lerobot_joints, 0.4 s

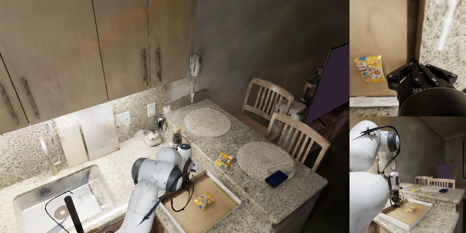R joints 29 35 4 -106 -3 142 36, 545 344 25, 0 0 -100, -1 100 0, 4. Camera -152 -501 1354, 48 66 -58, 80 -59 0
{"j1.pos": 28.9, "j2.pos": 34.9, "j3.pos": 3.5, "j4.pos": -105.5, "j5.pos": -3.4, "j6.pos": 141.6, "j7.pos": 35.5, "grip.pos": 5}

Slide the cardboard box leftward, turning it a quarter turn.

{"j1.pos": 29.6, "j2.pos": 32.2, "j3.pos": 5.5, "j4.pos": -110.8, "j5.pos": -4.7, "j6.pos": 143.9, "j7.pos": 32.8, "grip.pos": 0}
